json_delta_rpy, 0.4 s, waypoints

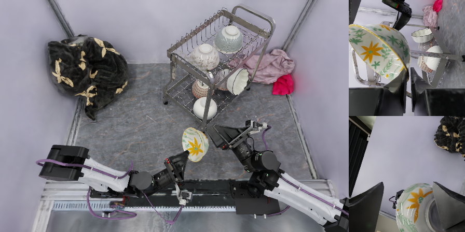R 155 -108 299, 74 57 36, 33 17 -93, 77. L 87 -13 208, 48 -88 7, -8 -12 -99, 4. Camera -170 9 954, 50 3 -87, 1 -100 -3

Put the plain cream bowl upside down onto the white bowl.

{"right": {"position": {"x": -4.0, "y": -2.0, "z": 6.3}, "rotation": {"roll": 2.5, "pitch": 2.6, "yaw": 0.4}, "grip": 0.88}, "left": {"position": {"x": 10.5, "y": 3.5, "z": 35.9}, "rotation": {"roll": -8.9, "pitch": 0.7, "yaw": 0.9}, "grip": 0.00}}
